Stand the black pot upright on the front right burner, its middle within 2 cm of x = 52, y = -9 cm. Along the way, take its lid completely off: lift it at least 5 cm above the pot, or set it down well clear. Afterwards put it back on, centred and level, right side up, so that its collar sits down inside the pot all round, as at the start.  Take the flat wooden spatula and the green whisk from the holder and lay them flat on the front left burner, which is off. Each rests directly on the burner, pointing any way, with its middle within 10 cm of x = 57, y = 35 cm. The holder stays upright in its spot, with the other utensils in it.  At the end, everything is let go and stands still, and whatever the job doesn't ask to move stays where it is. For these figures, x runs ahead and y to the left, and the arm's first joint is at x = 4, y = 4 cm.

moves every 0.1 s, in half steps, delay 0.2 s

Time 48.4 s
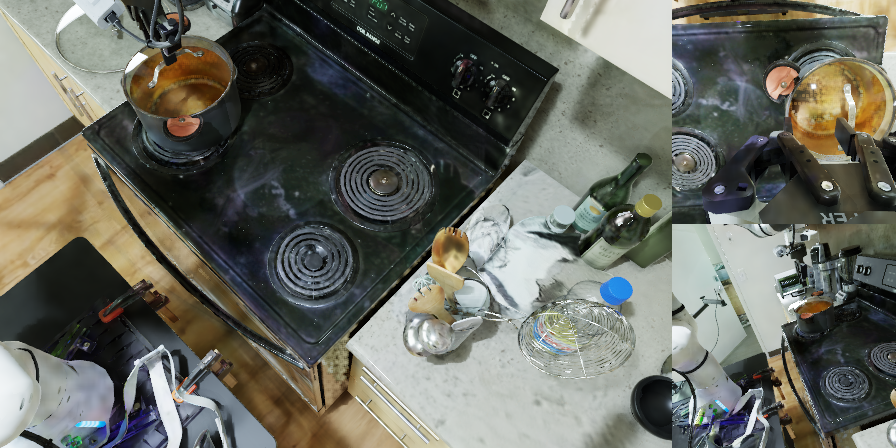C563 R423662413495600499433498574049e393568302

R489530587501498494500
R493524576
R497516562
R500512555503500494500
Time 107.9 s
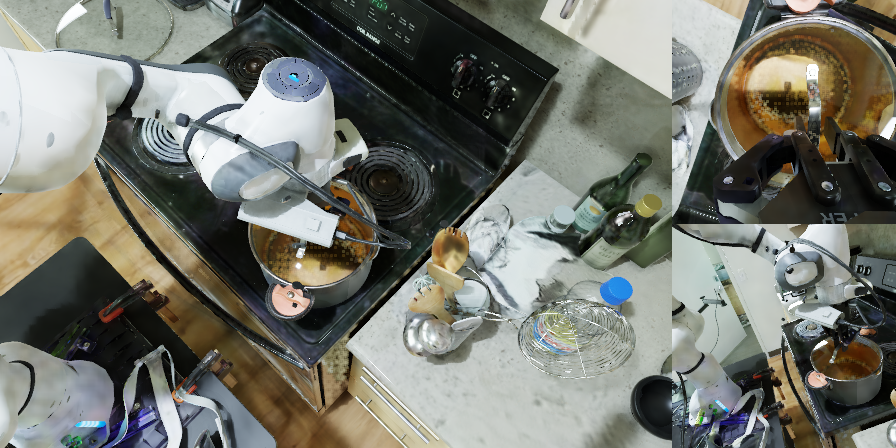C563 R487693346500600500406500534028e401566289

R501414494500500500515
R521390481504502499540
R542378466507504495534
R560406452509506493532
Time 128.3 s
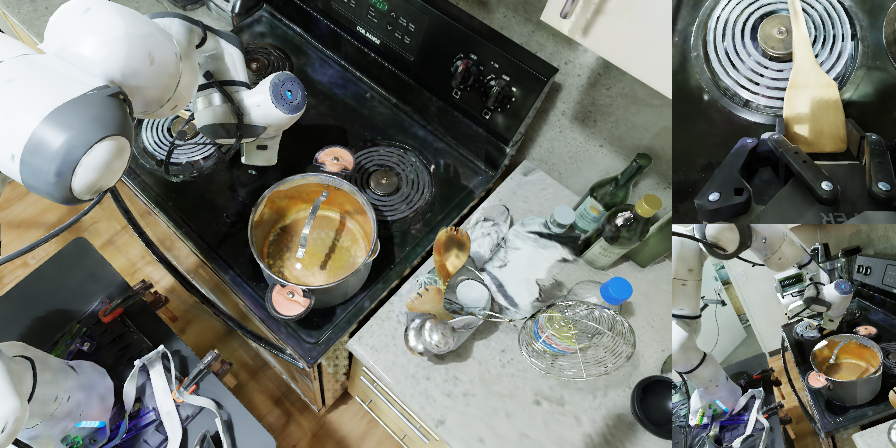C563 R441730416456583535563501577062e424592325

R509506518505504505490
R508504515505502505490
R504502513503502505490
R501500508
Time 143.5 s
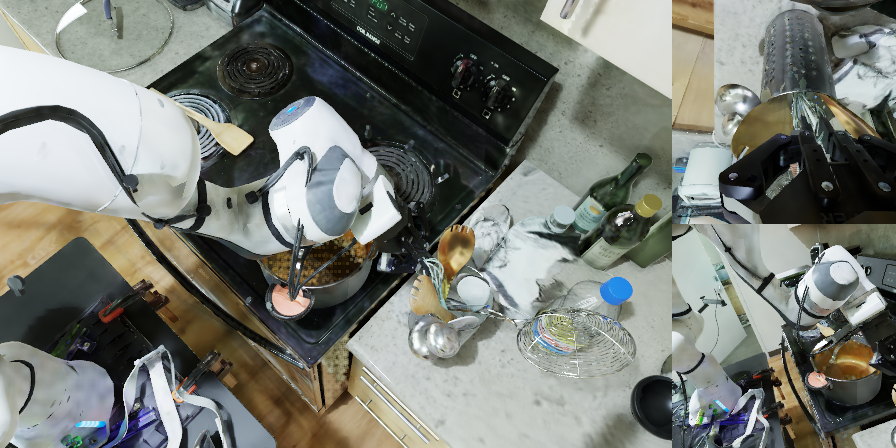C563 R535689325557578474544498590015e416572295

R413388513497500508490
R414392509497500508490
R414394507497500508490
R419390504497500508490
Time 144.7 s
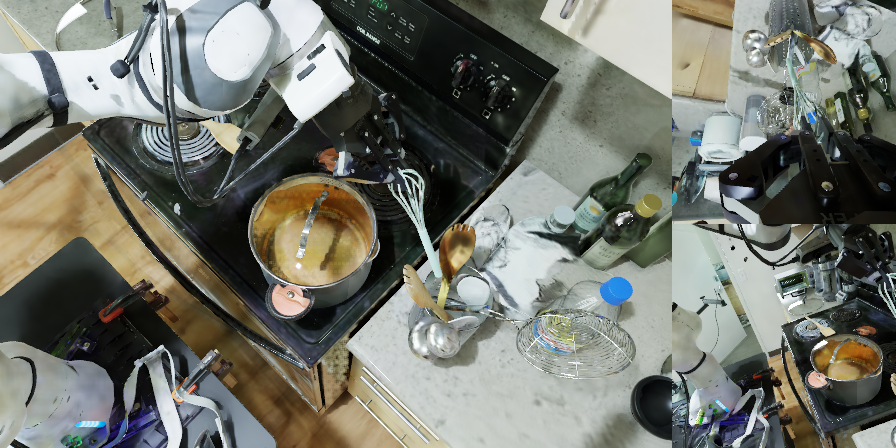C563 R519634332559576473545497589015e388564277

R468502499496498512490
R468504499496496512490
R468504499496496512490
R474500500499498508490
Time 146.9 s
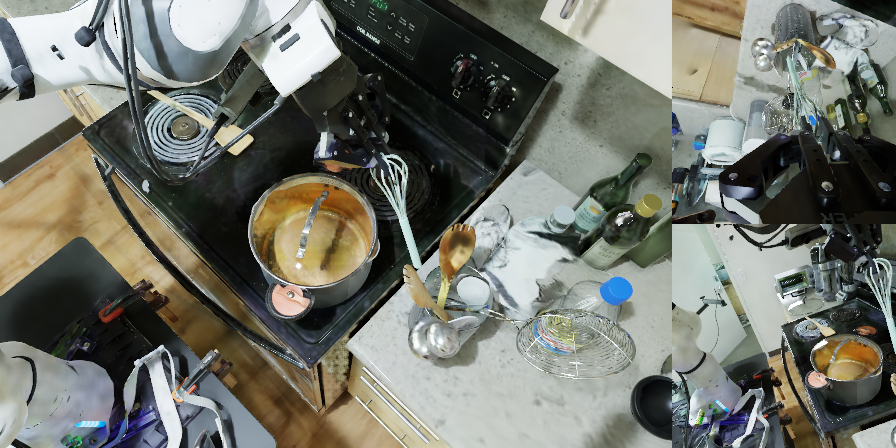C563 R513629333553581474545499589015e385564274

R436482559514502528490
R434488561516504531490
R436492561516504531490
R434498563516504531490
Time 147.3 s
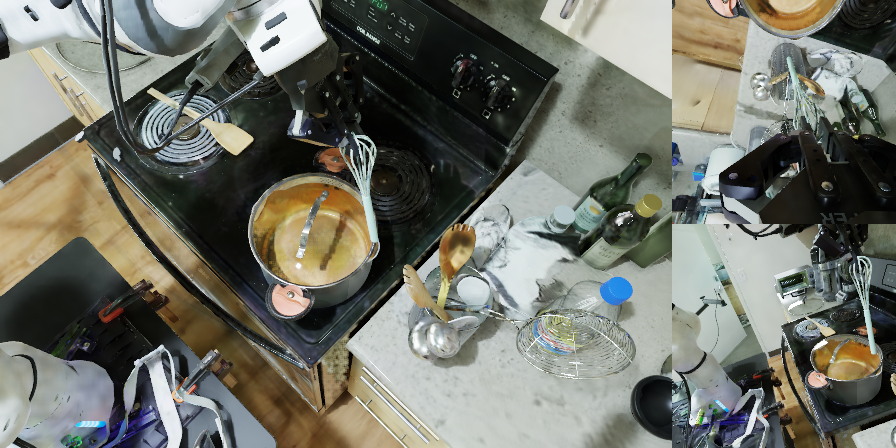C563 R503629340541589482547496588015e385564274

R434502565514504530490
R431508568513504532490
R433514571514502530490
R435520571514502530490
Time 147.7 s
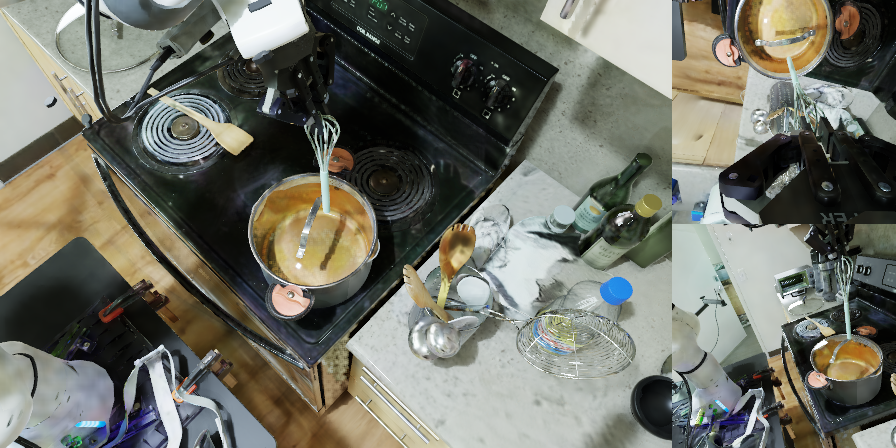C563 R492629349527596491550494586015e385564274

R435526571514504530490
R453520554509504524490
R454526552507504521490
R449532555507504521490
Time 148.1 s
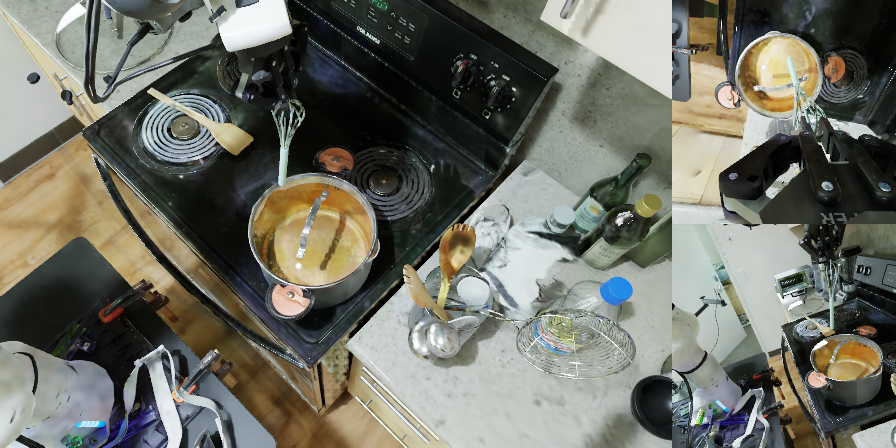C563 R481632358513599500552494585015e386564275

R438540561509506524490
R450534549505506519490
R450542547506506517490
R450548549507506517490
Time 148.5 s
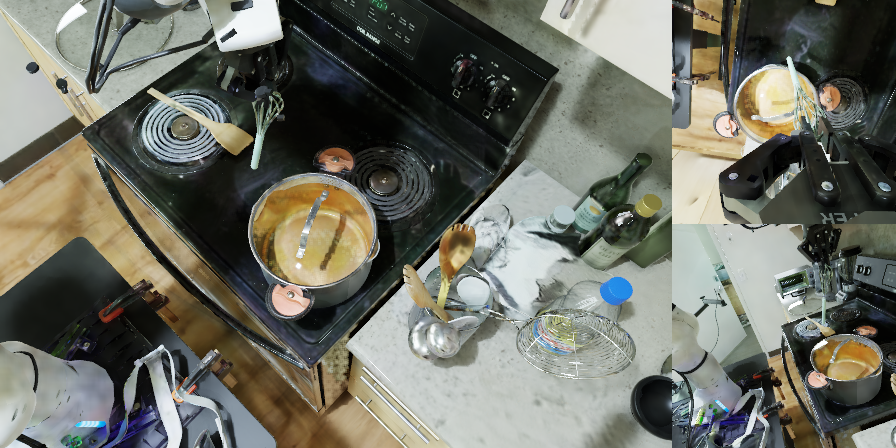C563 R473636365503600505553494585015e387564277

R443556556509506518490
R456546548508506513490
R456548550508506513490
R453550554510508516490
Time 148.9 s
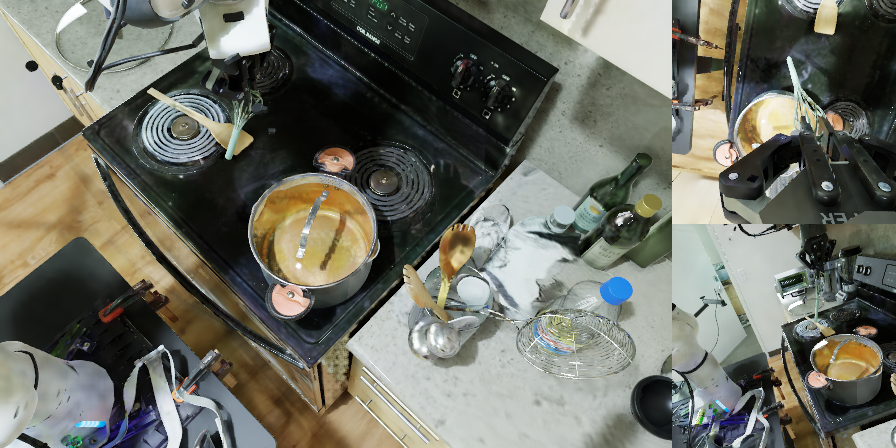C563 R465642371494599509554496584015e387564278

R447558559512508516490
R458548548508508513490
R456550550508506513490
R451552553508508515490
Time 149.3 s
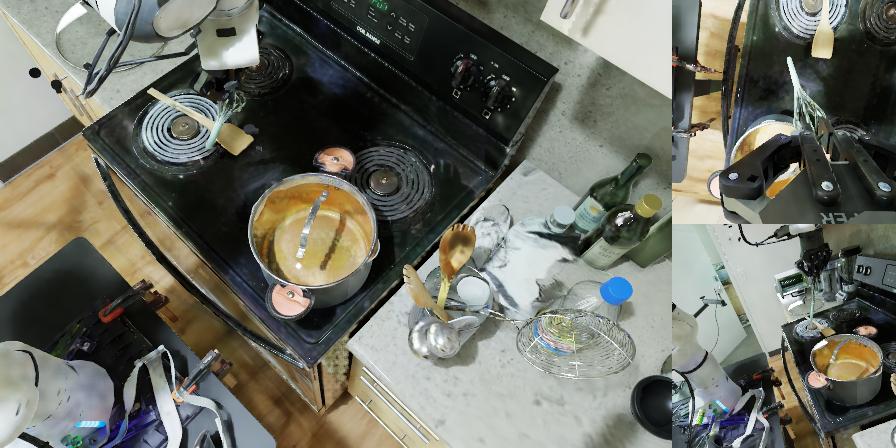C563 R458649378486598514556496583015e388564279

R444558560510508516490
R456548548506506513490
R456550548508506513490
R454552552508506515490
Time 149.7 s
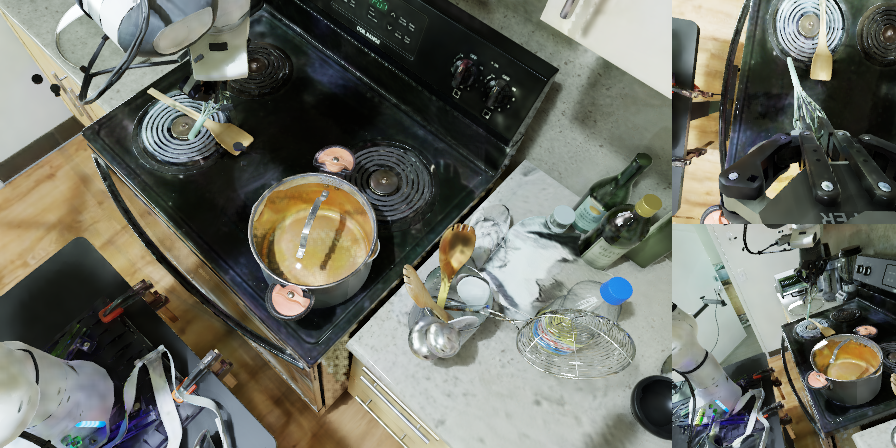C563 R450656384479596519558496582015e389564281

R447556559512506516490
R458548548508502511490
R456552550508502513490
R454552552510502514490
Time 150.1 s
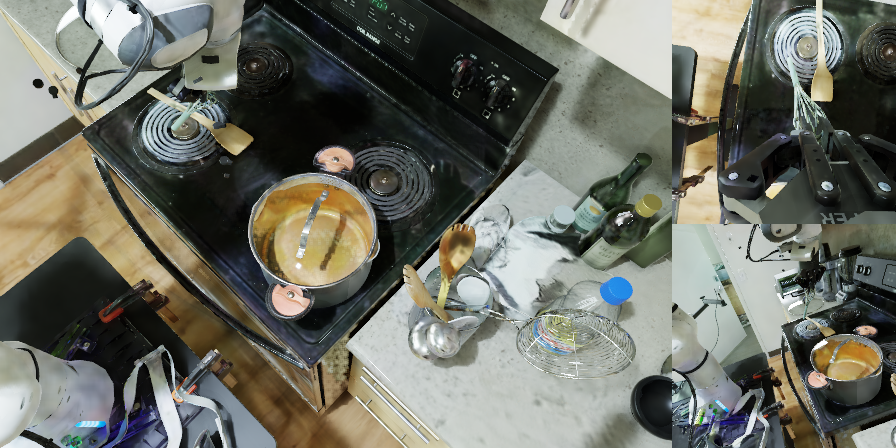C563 R443662391473593524560497580015e390564284

R447558559512502516490
R459550546508502511490
R456552548508502513490
R454554552510502514490
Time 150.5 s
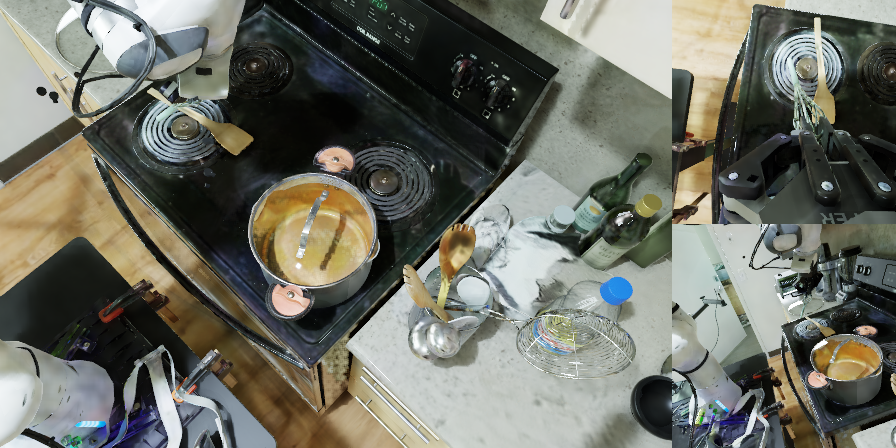C563 R435669397466590529561498579015e392565288

R445560558512504516490
R458550548508502511490
R456554548508502513490
R454556552508502513490
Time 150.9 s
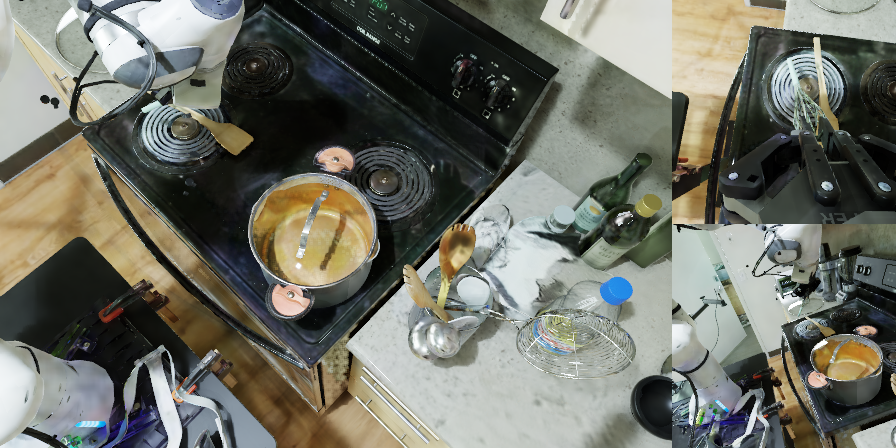C563 R428676403460585534563498578015e394566293

R449562557510504516490
R459554546508502511490
R468568540507502509490
R475578535505502507490
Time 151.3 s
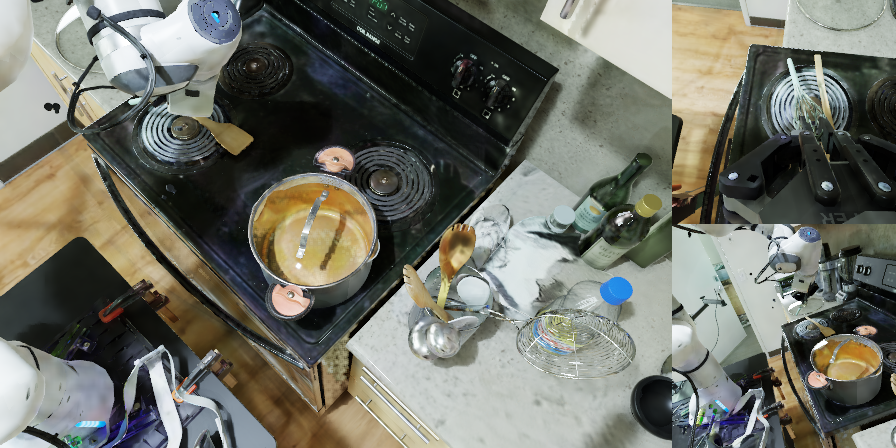C563 R420682409454580538564500577015e396567298

R477582533505502507490
R493592517
R512596504
R523586497
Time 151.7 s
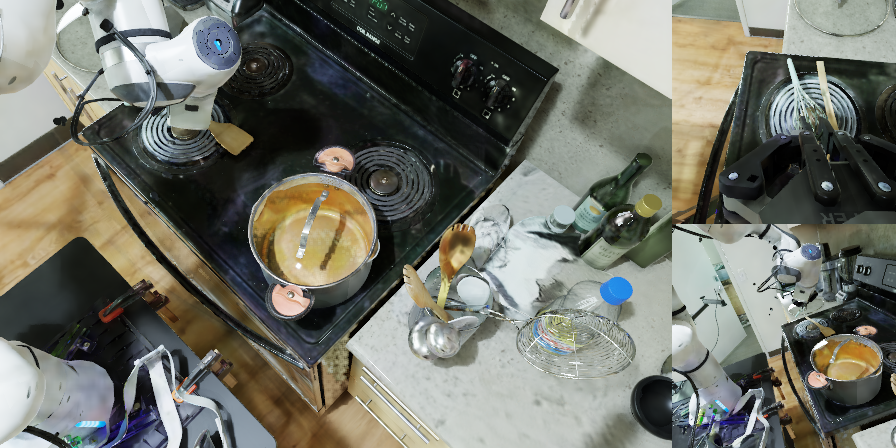C563 R416692413452577541564500576015e398570305

R530586490
R536586487
R536578489
R532584491
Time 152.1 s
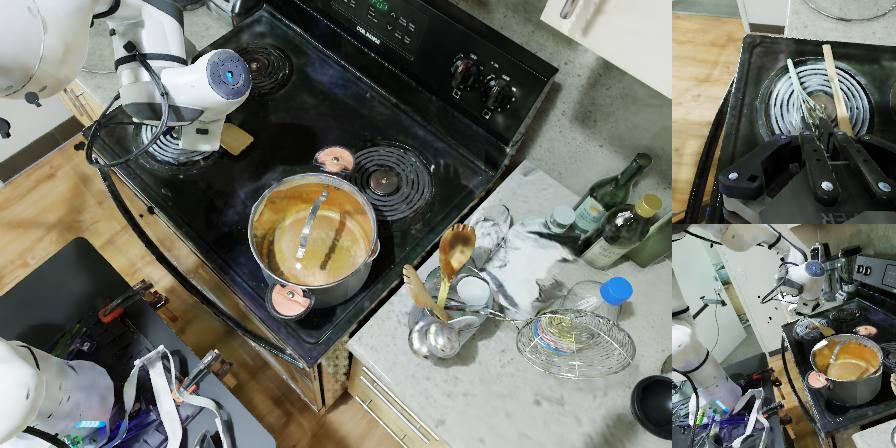C563 R418704410451577541564500577015e402573312

R529588494
R524586500
R519570505
R517562509
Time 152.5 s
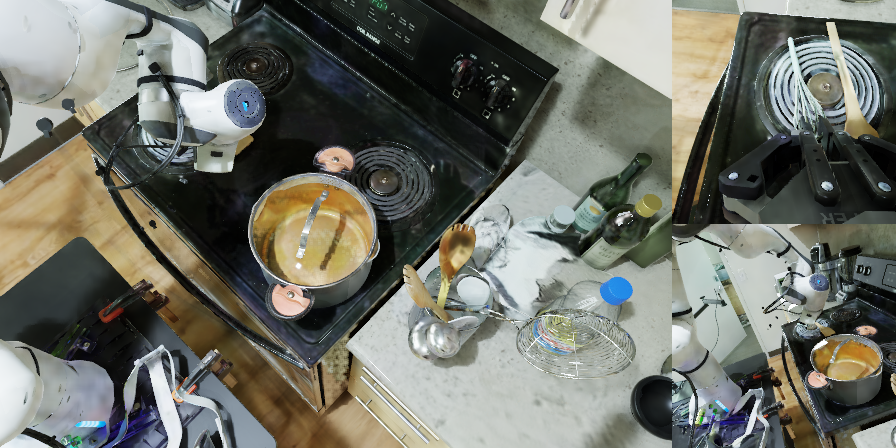C563 R422714407451577541565500576015e406577316

R515554510
R514548512
R512544512
R512538512
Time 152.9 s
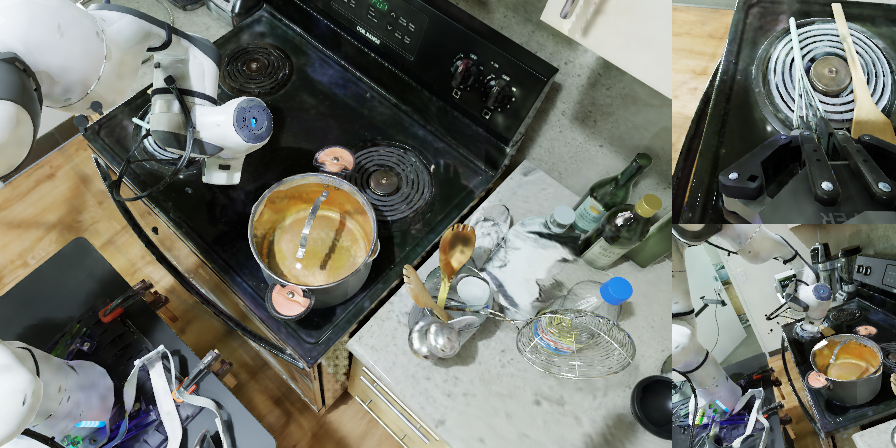C563 R424722405451577541564500577014e409580320

R510536514
R510536514
R510536514
R510536514
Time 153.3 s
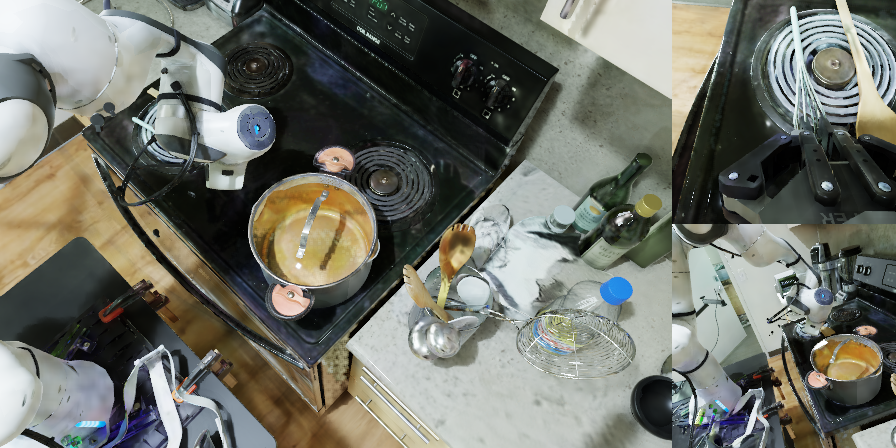C563 R424725405451577541564500577014e411582322

R510530514
R510524514
R508520515
R508516515
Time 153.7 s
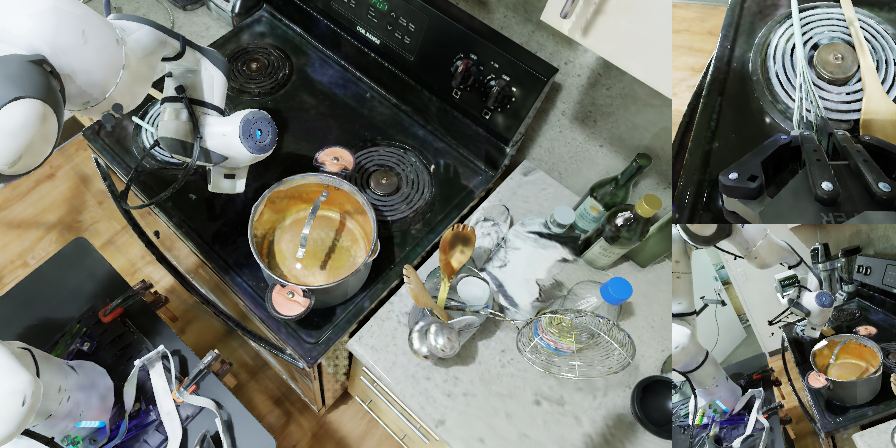C563 R424728405450577541564501577014e412584324

R508514513
R505510509
R503508505
R502504502
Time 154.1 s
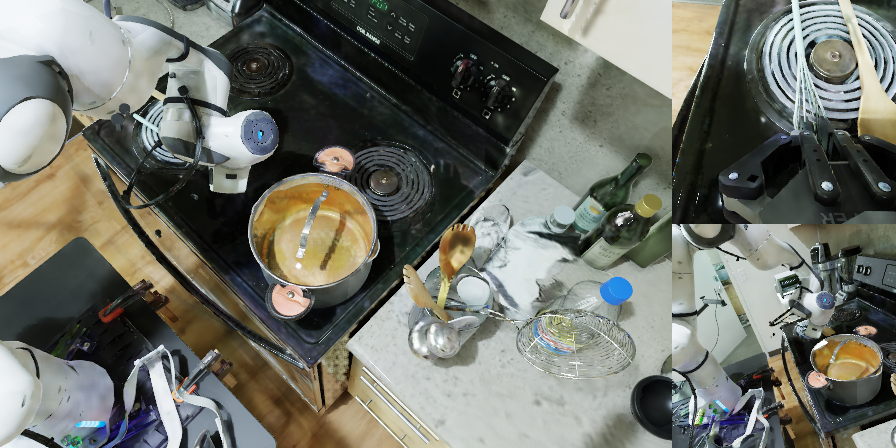C563 R425729406451577541564500577014e413585325

hold
hold
R502502500500500498523
R502502500500500500523
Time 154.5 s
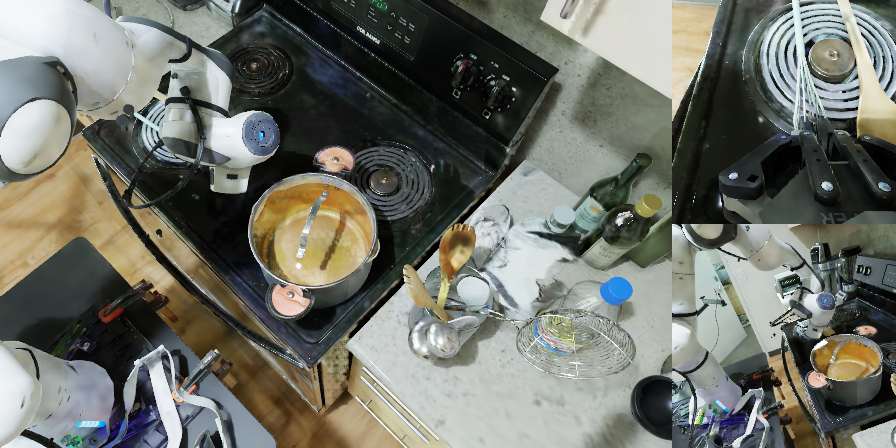C563 R425730406451576541565500576014e413585325

R502502500500500500523
R496500499500498500514
R494496497500498502505
R494494497
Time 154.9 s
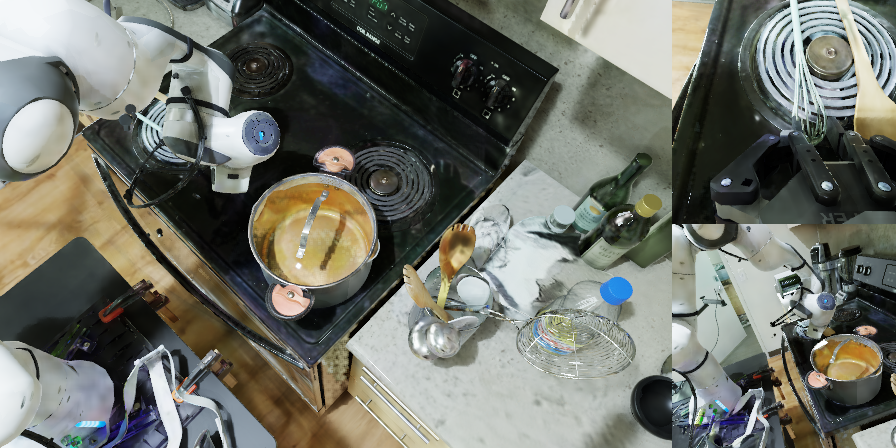C563 R426731407452577542565500576035e413586326

R494494497
R494494497
R494494497
R494494497
R494494497
R497494495
R503484490
R512474486
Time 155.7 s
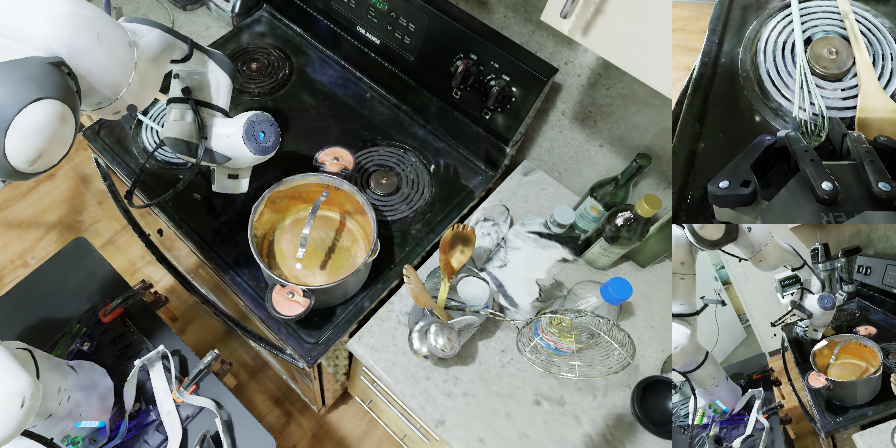C563 R426731407451577542565500576037e414586326

R524454475
R536436463
R535410457
R531392454
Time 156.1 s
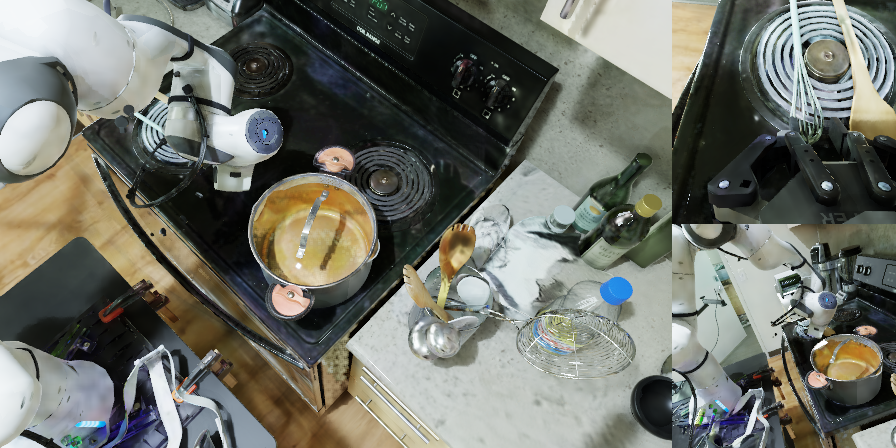C563 R427728407451576542564499577037e413585324

R520368461
R511350465
R505348468
R501352468
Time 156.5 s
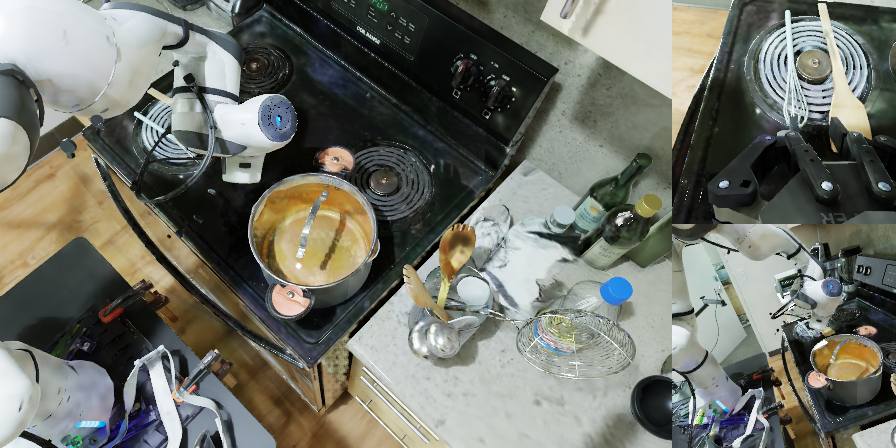C563 R433713403450576542563499577037e410578315

R499400469
R496446473496504499500
R494484475494504501500
R493504479494502501500
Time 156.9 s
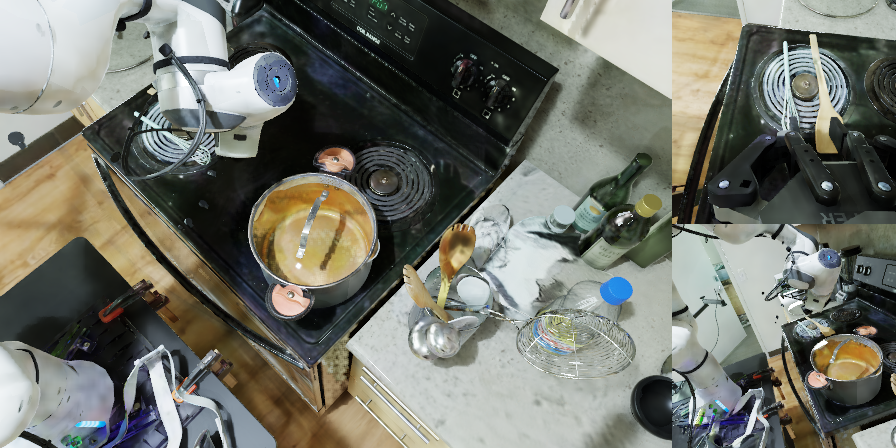C563 R435692402451576543563498577037e404571304

R496510483494502501500
R500506486494502501500
R502502490
R503500494
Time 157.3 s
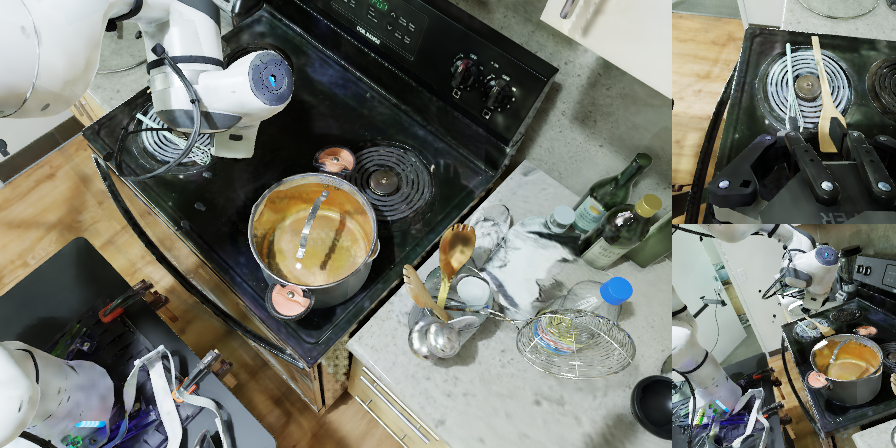C563 R434691400451576542564499577037e402570302

hold
hold
hold
hold
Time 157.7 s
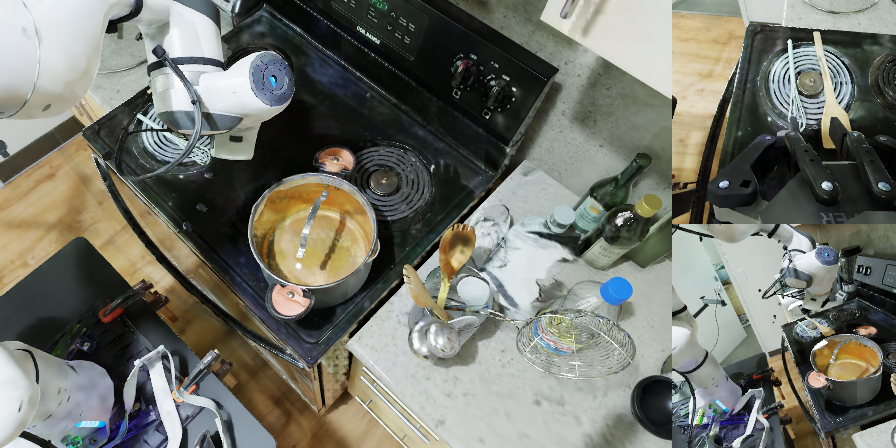C563 R434692399451577541565500576037e402570302

hold
hold
hold
hold
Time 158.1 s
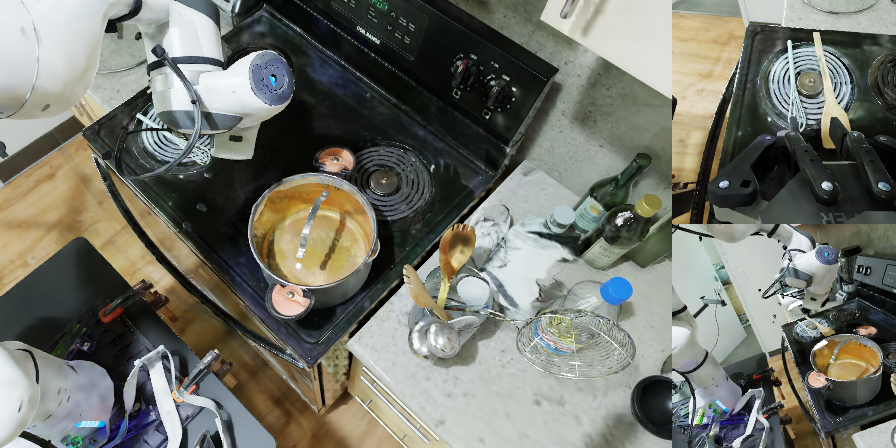C563 R434692399451577541565500576037e402569302

hold
hold
hold
hold
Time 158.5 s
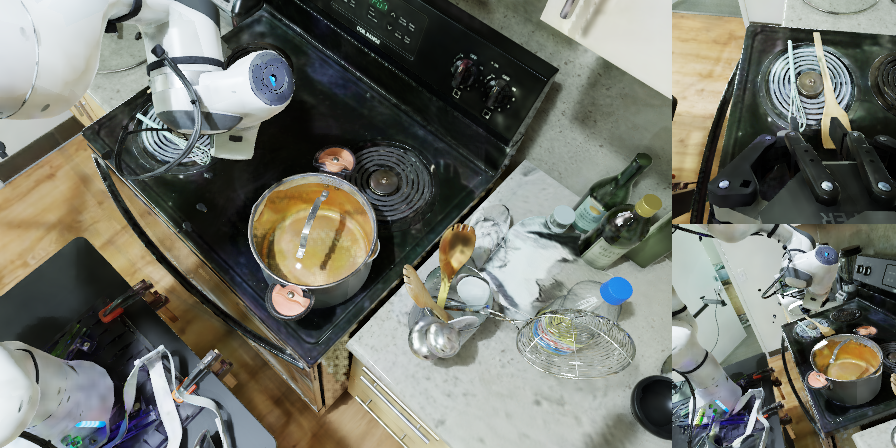C563 R434692399451577541565500576037e402569302

hold
hold
hold
hold
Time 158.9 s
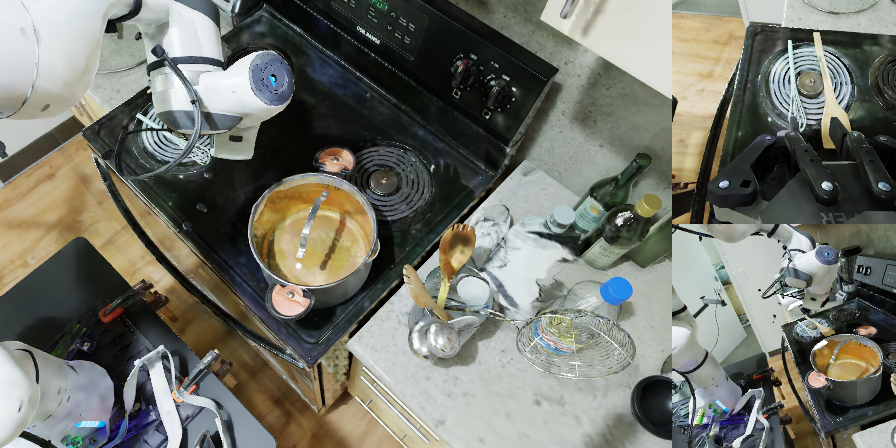C563 R434692399451577541565500576037e402569302

done
